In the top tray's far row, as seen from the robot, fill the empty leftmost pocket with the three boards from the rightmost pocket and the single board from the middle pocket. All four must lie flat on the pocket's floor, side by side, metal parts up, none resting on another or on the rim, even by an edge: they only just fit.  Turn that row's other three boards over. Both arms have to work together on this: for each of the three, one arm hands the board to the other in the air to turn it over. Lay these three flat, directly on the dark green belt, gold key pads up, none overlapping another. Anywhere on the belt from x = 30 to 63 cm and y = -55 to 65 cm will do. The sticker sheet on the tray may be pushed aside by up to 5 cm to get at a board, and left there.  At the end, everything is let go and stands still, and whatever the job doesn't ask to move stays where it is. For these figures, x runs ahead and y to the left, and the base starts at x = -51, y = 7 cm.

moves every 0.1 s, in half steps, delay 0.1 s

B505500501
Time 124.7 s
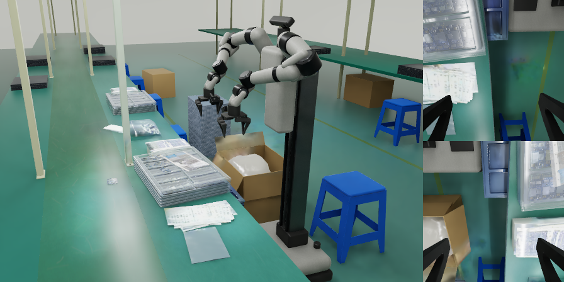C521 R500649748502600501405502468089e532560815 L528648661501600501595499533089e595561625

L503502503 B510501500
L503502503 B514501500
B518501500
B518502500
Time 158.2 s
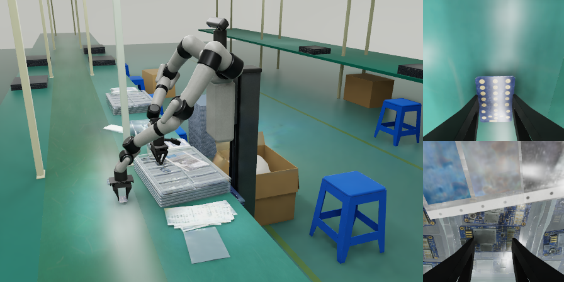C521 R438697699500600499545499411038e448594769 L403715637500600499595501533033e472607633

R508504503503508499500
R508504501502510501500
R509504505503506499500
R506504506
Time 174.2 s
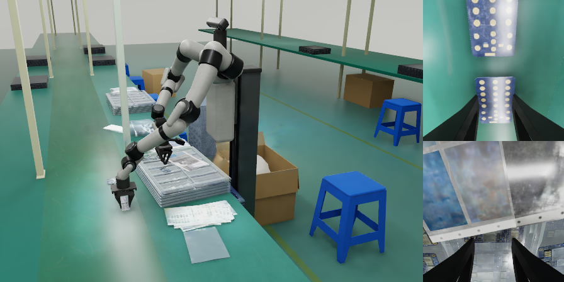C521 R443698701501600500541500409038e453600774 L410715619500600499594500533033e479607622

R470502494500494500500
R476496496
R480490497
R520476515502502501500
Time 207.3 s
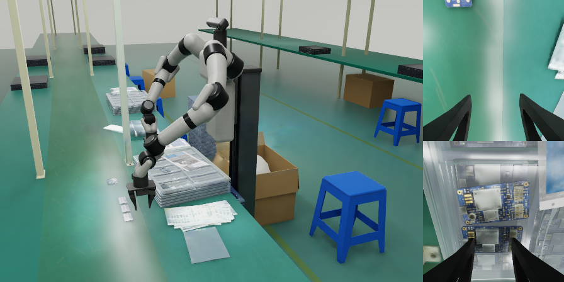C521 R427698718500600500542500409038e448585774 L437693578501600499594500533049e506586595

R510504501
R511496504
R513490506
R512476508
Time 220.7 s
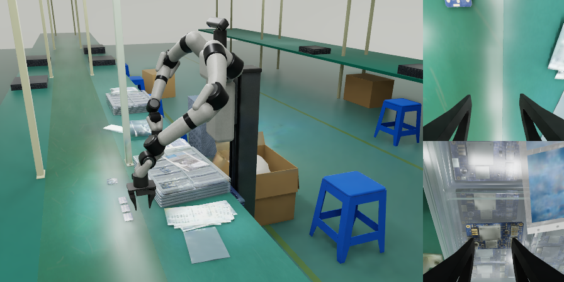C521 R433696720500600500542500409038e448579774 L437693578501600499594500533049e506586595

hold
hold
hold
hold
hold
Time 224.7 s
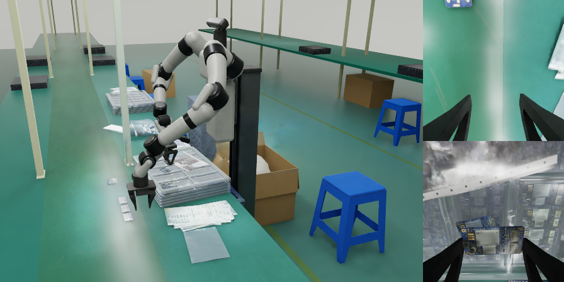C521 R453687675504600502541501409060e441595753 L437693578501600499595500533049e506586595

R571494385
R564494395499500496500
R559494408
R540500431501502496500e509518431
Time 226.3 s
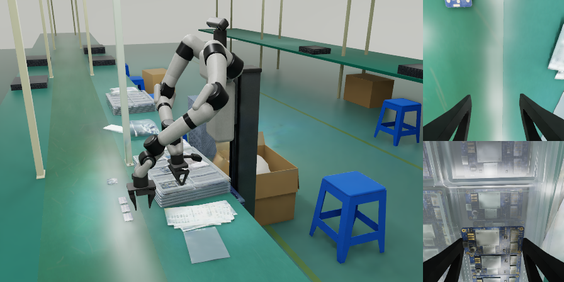C521 R468696643507600504540501408060e446611723 L437693578501600499595500533049e506586595

R501498496
R503496497
R503496497
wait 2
R501504498
R498508499
R496508499
R494508500
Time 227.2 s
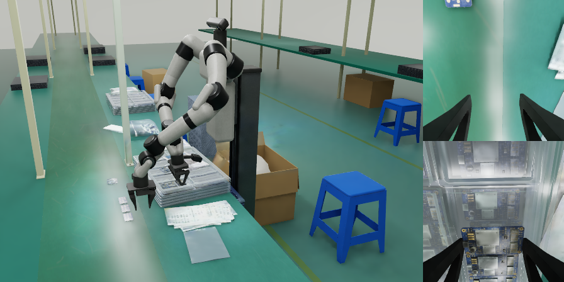C521 R468697643508600504540501408060e446611723 L437693578501600499595500533049e506586595

R495504496
R495502496
R496500499
hold
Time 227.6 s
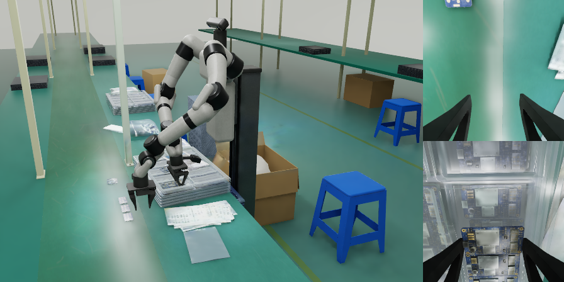C521 R467698642508600504540501408060e446611722 L437693578501600499595500533049e506586595

hold
hold
R500502500500500500514
R500500500500500500506
hold
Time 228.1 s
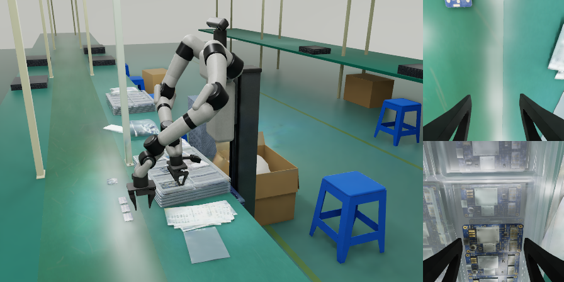C521 R467698642508600504540500408065e446611722 L437693578501600499595500533049e506586595

hold
hold
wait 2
R491494497
R484488492
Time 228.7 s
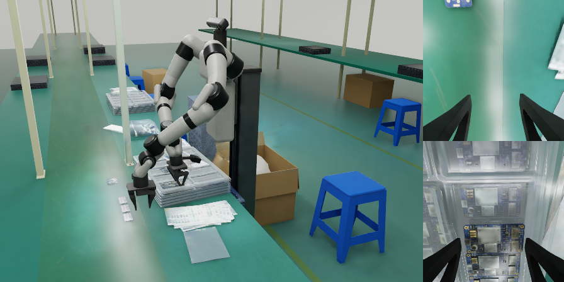C521 R467698642508600504540500408066e446611722 L437693578501600499595500533049e506586595

R482474492
R485464495
R485452514
R482448534500496500500
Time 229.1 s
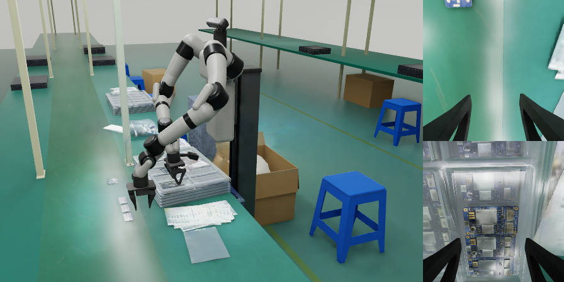C521 R464692640508600503541499409066e444608723 L437693578501600499595500533049e506586595

R468470576501490504500
R460490603500484506500
R460504624500482506500
R461506632499482508500
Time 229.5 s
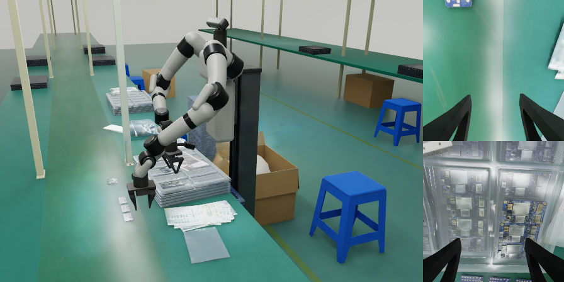C521 R459686654506600501548498412066e439601735 L437693578501600499594500533049e506586595

R463502620499484508500
R465502608500484506500
R470512581501488504500
R475520561501492504500
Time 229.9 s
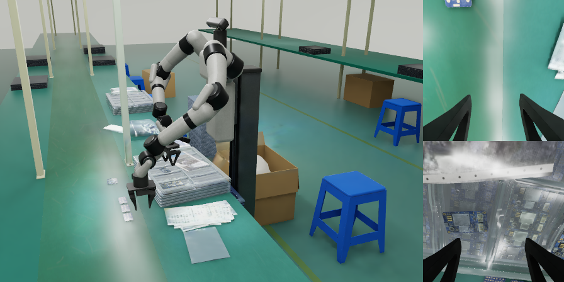C521 R452687675501600500558499419066e438591750 L437693578501600499594500533049e506586595

R483528530
R488532511
R489530501
R502524494
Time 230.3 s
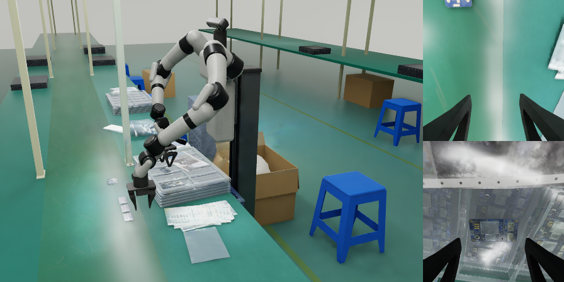C521 R448692681499600501560501420066e439590753 L437693578501600499594500533049e506586595

R500512494
R501504498
hold
hold
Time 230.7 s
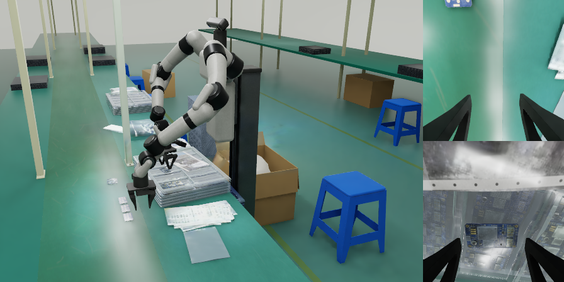C521 R448694681500600501561501421066e439592752 L437693578501600499594500533049e506586595

R499506497499500497473
R494510498499500497473
R492516499500500500485
R496516499
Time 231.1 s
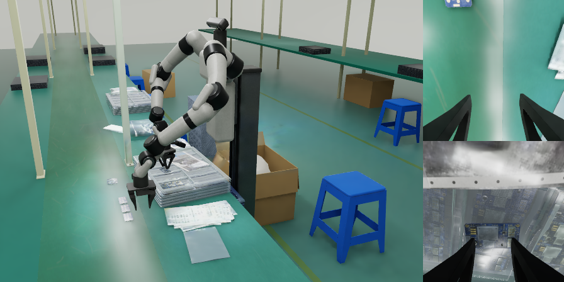C521 R447695681500600500561500420037e439592751 L437693578501600499594500533049e506586595

R501514496
R499510497
R501506496500512500500
R505502498500522500500
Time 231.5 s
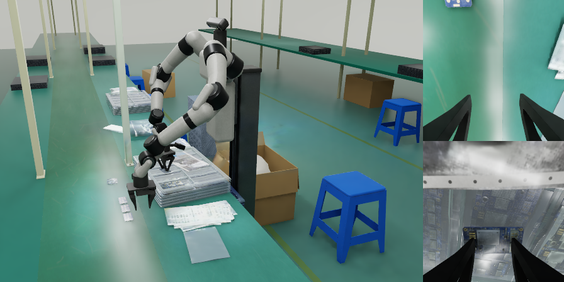C521 R447698680500600500560500420037e439594750 L437693578501600499594500533049e506586595

R508504501500528500500
R511504504501528498500
R509504503503528499500
R511504504503528497500
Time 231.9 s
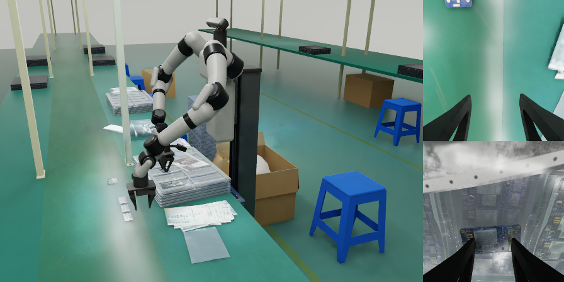C521 R447698679499600499545500411037e441596752 L437693578501600499594500533049e506586595

R509504505501518496500
R506504506501506498500
R506504508
R504504508
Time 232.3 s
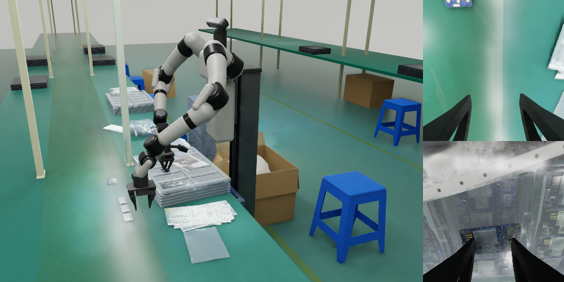C521 R448698678500600499537500407037e441597753 L437693578501600499594500533049e506586595

R502502505
R504502506
R502502505
R501502504
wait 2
R502500505501508498500
R502500511500514500500
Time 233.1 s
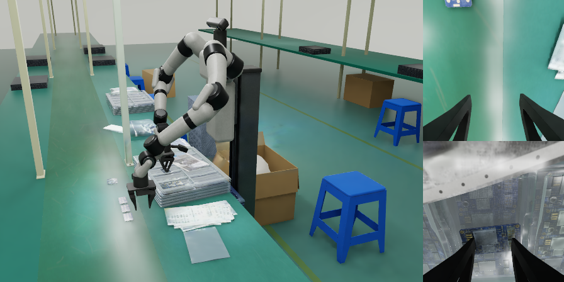C521 R448698679500600499536499407037e442597754 L437693578501600499594500533049e506586595

R503502516502516501500
R504502518503514499500
R504502512503508499500
R504502508
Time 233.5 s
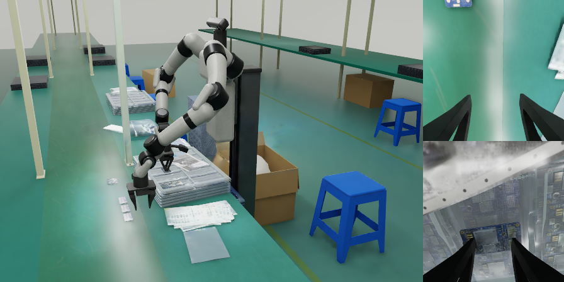C521 R448697681500600499526499403037e443597756 L437693578501600499594500533049e506586595

R505494504
R506488506
R514472503500478500500
R518462498500458500500
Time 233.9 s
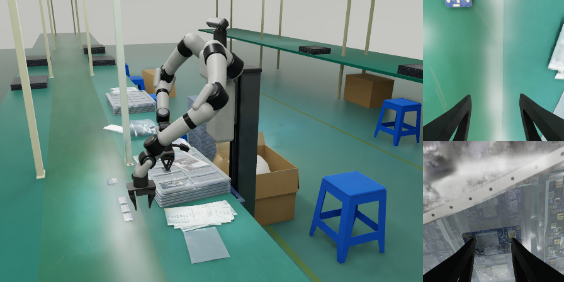C521 R450697682501600500527500404037e443596757 L437693578501600499594500533049e506586595

R501480492499468502500
R485506488499490504500
R485516488
R492516491
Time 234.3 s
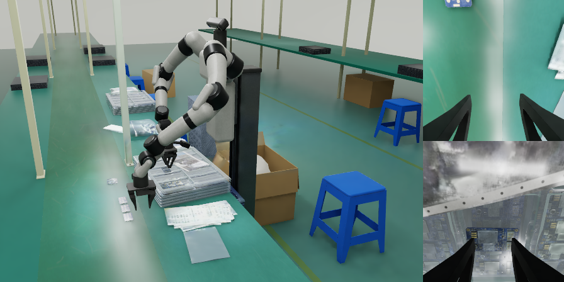C521 R451695682501600501541501409037e441594756 L437693578501600499594500533049e506586595

R493506489
R495500490
R495496490
R494496492
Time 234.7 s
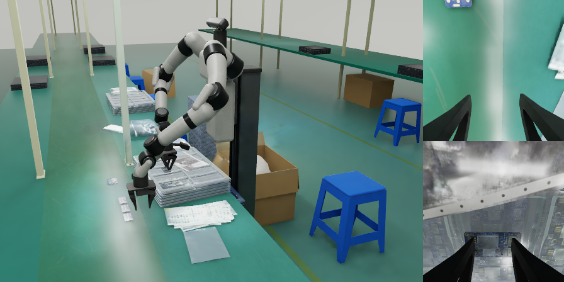C521 R450697682501600501541501409037e441595755 L437693578501600499594500533049e506586595

R494496492
R494496492
R496498494
R497498497
hold
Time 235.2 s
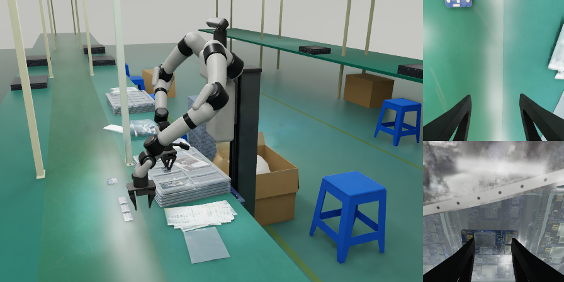C521 R450696681501600500542500409037e441595755 L437693578501600499594500533049e506586595

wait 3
R495498502
R488496504500504500500
R488502504
R489508501
R495510502
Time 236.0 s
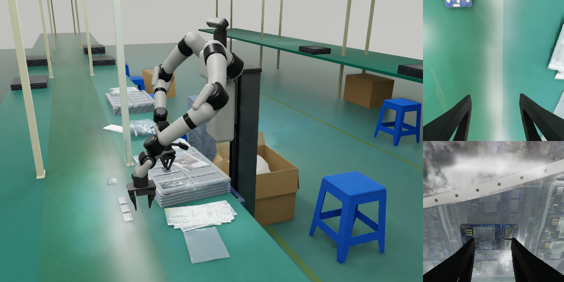C521 R448696681500600500541500409037e441595755 L437693578501600499594500533049e506586595

R500508500
R510506497
R511504498500496500500
R511502499
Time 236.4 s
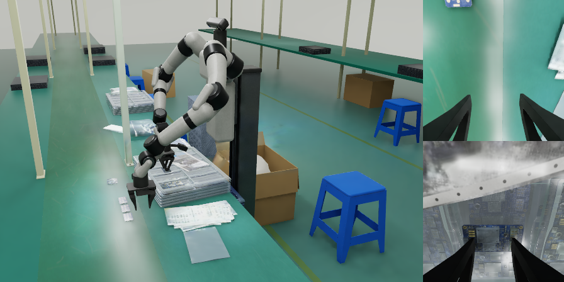C521 R448697681500600500541500409037e441595754 L437693578501600499594500533049e506586595

R513502500501494498500
R512502502
R510502501
R505504504
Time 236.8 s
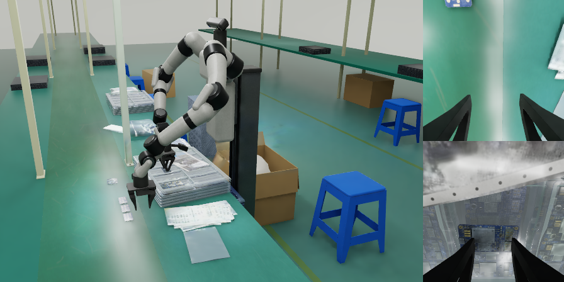C521 R448697680500600500543500410037e441596754 L437693578501600499594500533049e506586595

R505504504
R505502504
R505500504
R506500502
R505502504
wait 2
R505500498
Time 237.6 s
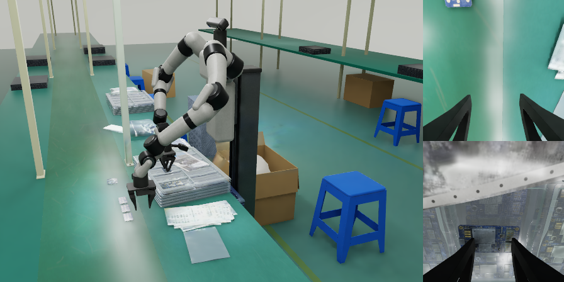C521 R449698680500600500543500410037e441596754 L437693578501600499594500533049e506586595

R508500494
R507502498
R504502499
R504494501
R506486502
R508472507
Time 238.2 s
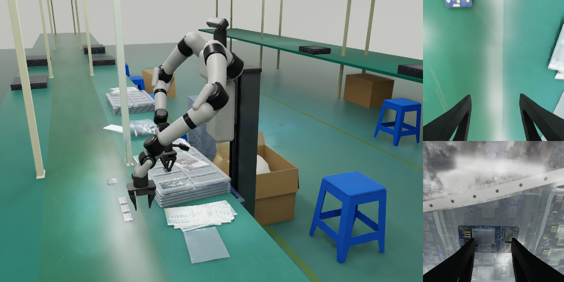C521 R451697680501600500545500410037e441595754 L437693578501600499594500533049e506586595

R504464514499506502500
R490484509501506503500
R482510502
R479520499
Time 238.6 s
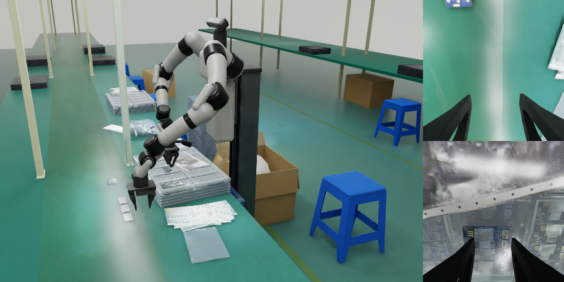C521 R452693682501600500543500410037e441593756 L437693578501600499594500533049e506586595

R488516492
R491506489
R491500490
R492496491
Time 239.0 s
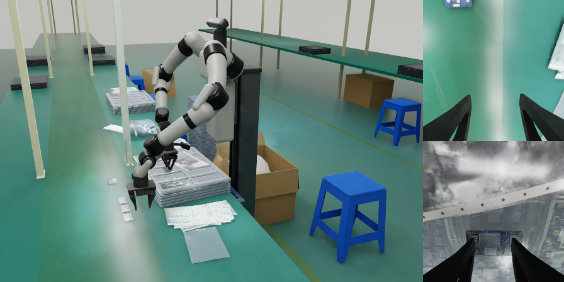C521 R451696682501600501543501410037e441595755 L437693578501600499594500533049e506586595

R492496493
R495498496
hold
hold
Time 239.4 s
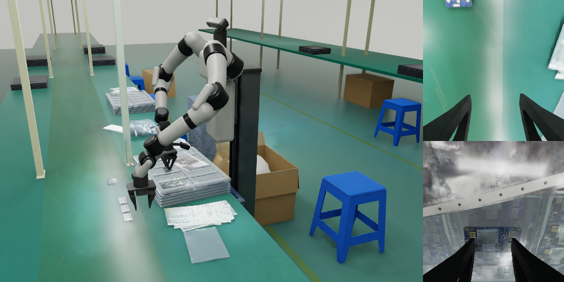C521 R450696682500600501543500410037e441595755 L437693578501600499594500533049e506586595

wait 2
R498500499500500500529
R498502499500502500529
R498504499500502500517
R498506499
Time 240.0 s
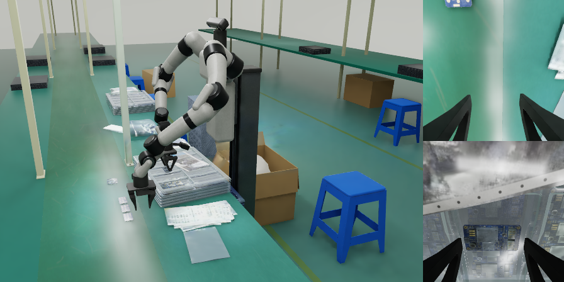C521 R450696681500600501542500409064e441595755 L437693578501600499594500533049e506586595

R496506499
R496506499
R496506499
R498506499
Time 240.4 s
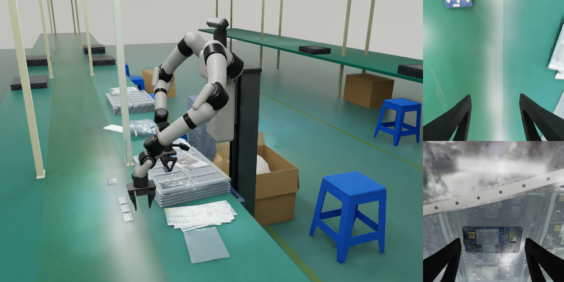C521 R450697681500600501542500409065e441596754 L437693578501600499595500533049e506586595

R498506499
R500504500
hold
hold
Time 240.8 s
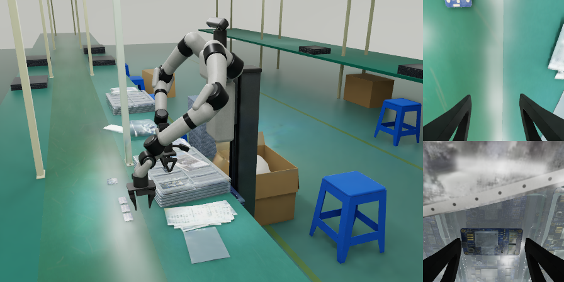C521 R450698681500600501542500409065e441596754 L437693578501600499595500533049e506586595

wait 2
R499502502500500500489
R499502502500500500489
R500500500500500500494
R500500500500500500495
R500500500500500500495
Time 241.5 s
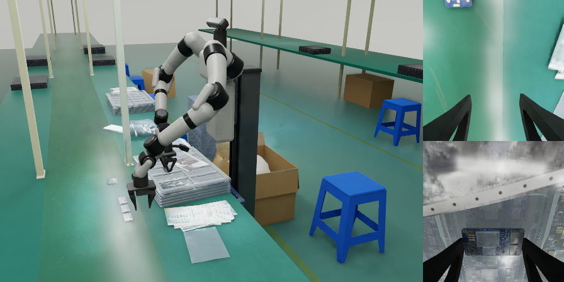C521 R450698681500600500542500409059e441596754 L437693578501600499595500533049e506586595

R500500500500500500495
R492492497500500500505
R484486492
R482470492
R483456494
R505448479
